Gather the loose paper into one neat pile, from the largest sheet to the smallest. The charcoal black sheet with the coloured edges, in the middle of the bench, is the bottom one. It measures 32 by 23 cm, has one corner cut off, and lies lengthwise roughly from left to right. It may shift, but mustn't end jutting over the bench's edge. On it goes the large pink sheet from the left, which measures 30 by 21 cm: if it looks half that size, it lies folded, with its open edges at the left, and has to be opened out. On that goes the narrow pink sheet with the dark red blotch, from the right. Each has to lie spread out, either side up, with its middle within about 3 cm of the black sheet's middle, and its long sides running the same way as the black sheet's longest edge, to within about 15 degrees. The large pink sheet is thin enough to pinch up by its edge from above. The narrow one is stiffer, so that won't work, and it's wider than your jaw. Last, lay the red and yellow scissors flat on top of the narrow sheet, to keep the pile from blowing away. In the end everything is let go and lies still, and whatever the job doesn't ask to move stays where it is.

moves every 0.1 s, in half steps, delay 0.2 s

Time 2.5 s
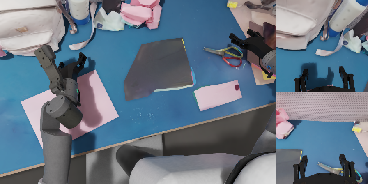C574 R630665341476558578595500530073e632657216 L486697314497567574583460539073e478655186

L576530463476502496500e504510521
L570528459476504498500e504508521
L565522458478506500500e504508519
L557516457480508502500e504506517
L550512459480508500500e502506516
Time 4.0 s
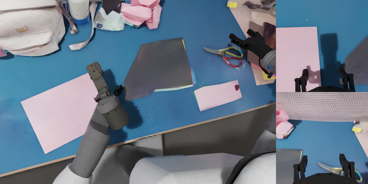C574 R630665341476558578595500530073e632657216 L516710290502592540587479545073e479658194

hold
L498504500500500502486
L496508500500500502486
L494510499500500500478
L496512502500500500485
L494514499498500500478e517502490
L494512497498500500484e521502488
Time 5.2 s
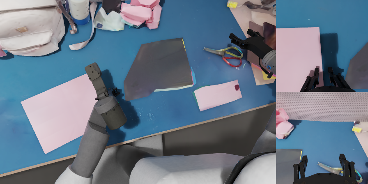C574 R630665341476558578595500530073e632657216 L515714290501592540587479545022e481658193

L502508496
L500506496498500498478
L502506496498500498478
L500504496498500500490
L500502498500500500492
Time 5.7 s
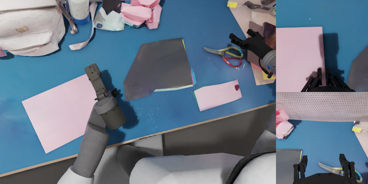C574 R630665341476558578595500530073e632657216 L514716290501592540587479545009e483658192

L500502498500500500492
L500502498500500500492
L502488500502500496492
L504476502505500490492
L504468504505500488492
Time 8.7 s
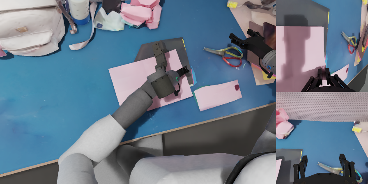C574 R630665341476558578595500530073e632657216 L595704315558572539567431528008e495659236

L518516562514502520492e522454583
L507508555513500515492e518462560
L498504538509500511492e511474535
L500500516e505488515
L501498506
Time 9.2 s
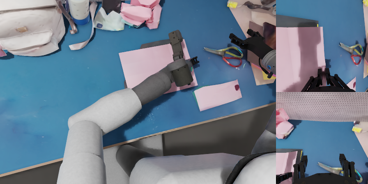C574 R630665341476558578595500530073e632657216 L601708327549575545576439521008e500650255

L502498502
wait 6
L500500500500500500514
L500500500500500500514
L500500500500500500510
hold
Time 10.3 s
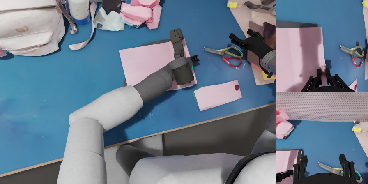C574 R630665341476558578595500530073e632657216 L601708328548575545576439520014e500649257

hold
hold
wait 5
L494502497498500498500e494502497
L481506494490500495500e483508490
L455510489483498490500e466516478
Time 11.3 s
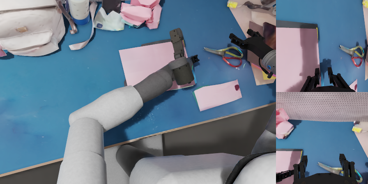C574 R630665341476558578595500530073e632657216 L601708328549575545576439520020e500649256

L431512487479496488500e449522465
L407510485477494486500e436524453
L387500485478494482500e423522444
L365488486482494480500e414518433
L346476488488496481500e411512427
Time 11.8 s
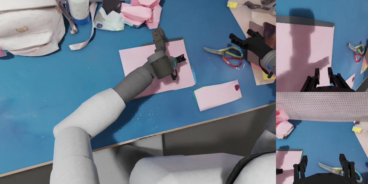C574 R630665341476558578595500530073e632657216 L586709324557575533569435531020e489653249

L335462485494498483500e410502420
L327450480501498490500e410490418
L328440475509502495500e412480421
L336432467514508499500e417472425
L353430461516512506500e426464432
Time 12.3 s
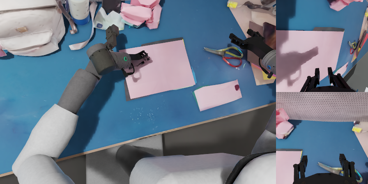C574 R630665341476558578595500530073e632657216 L547698320568568529558427536020e467653231

L374430457517514510500e434460441
L398436459517514512500e445460450
L421446462515514512500e456464459
L447460468511512511500e469472473
L470478481505508507500e482482484
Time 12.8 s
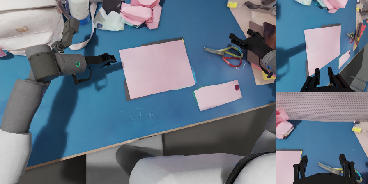C574 R630665341476558578595500530073e632657216 L514679309568567530566426516020e450644216

L487492491e493492493
L494500495
L498502496
hold
hold
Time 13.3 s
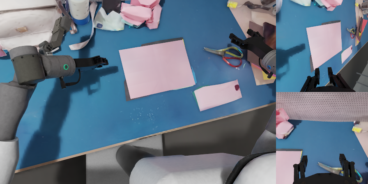C574 R630665341476558578595500530073e635656216 L510676307567568529568428512020e446641213

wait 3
R501512486495486491500
R505524472490474483500
R512534465486470478494
R510534465486468480494
R509532467486468480493
R509532467486468478500
R509532469488468479495
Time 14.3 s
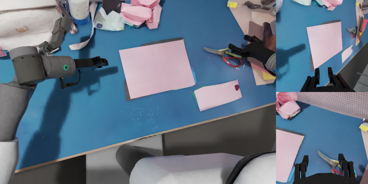C574 R631671334467568565585490552067e648649214 L510676307567568529568428512020e446641213

R509532469488468479500
R509530467486470478494e563440508
R509530469486470478500e565432515
R511530469486468478495
R509530469486468480500
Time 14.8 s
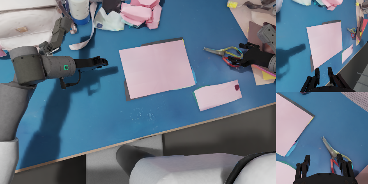C574 R632677326464581547563483576060e663637216 L510676307567568529568428512020e446641213

R511524473488468479495
R509524473488468479500e543430530
R509524473488468479494e541426534
R515526471486468477500
R511524473488468479495
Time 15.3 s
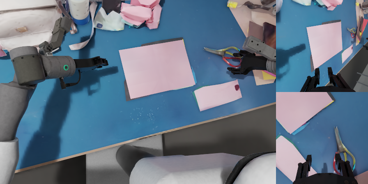C574 R634685317470592525532485593053e674622223 L510676307567568529568428512020e446641213

R509522475490470481500e511466533
R509522473488470481495e509468533
R511522473488468479500
R509522475488468481494
R505524474488468483495
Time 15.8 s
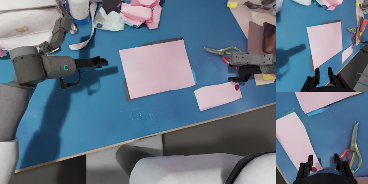C574 R636692309482598509504492600047e677614230 L510676307567568529568428512020e446641213

R503530472488468483494e497490528
R503534470488468481500e501480532
R508534483493480485500
R505532494499492494500
R500532498
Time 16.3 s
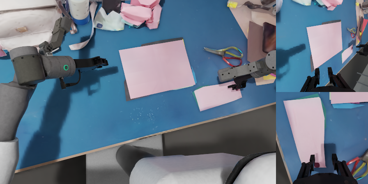C574 R638700302499600495476504597039e676614237 L510676307567568529568428512020e446641213

R501528494498496500500
R501524494e501490514
R500520496498498498500e502484516
R506512501
R504510502
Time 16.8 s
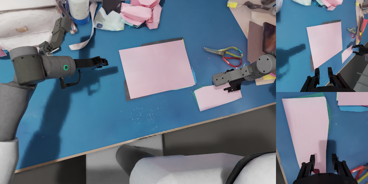C574 R638707300501600494472506596039e675614239 L510676307567568529568428512020e446641213

R502512500500498498500
R500514498
R498512498e501490512
R498506498e501486512
R506498503
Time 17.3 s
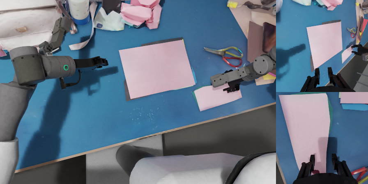C574 R638710300501600493471507596039e675614241 L510676307567568529568428512020e446641213

R504498504
hold
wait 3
R498510500
R496520498
R492522495
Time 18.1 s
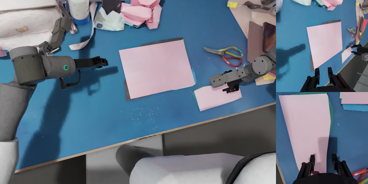C574 R639710301502600494472506596039e675613242 L510676307567568529568428512020e446641213

R495520493
R494518495
R497518494e497494512
R497512494e499490512
R502508500
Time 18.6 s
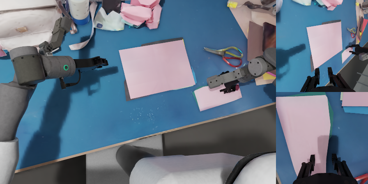C574 R637715300502600494472506596039e674614243 L510676307567568529568428512020e446641213

R502510504
R500510500
R498504500
hold
R498502498
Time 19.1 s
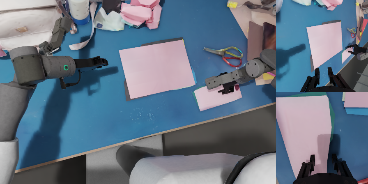C574 R638717300502600494472506596039e674613243 L510676307567568529568428512020e446641213

R498502498
R498502498
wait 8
R501502492
R501502486
R506502464
R511502447
R516502439
R516502439
R516502439
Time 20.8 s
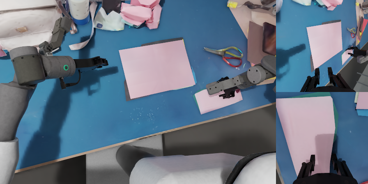C574 R639717293502600495471505596038e677610239 L510676307567568529568428512020e446641213

R516502439
R516502437
R517502435
R510502457
R504502478
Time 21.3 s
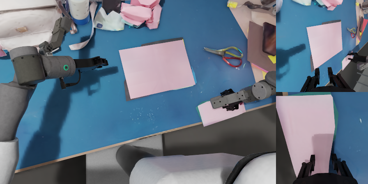C574 R642717280502600496471505596038e680602232 L510676307567568529568428512020e446641213

R501482488512502503500
R501460488527504509500
R511464475533504509500
R514482463533502507500
R513494449529502507500
